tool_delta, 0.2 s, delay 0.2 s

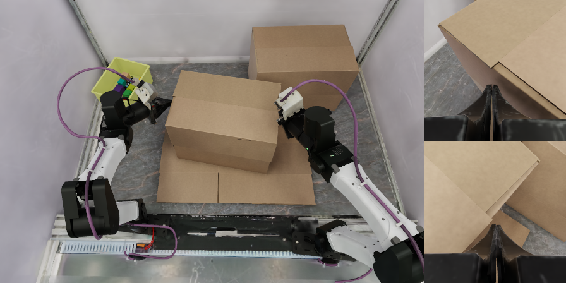R 187 733 478, -36 34 87, 84 -29 46, 0. L -174 750 550, 80 11 60, 58 14 -80, 0. Camera 977, -4 88 47, 100 4 0

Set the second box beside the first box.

R518469497516506500501 L516527506485503499500
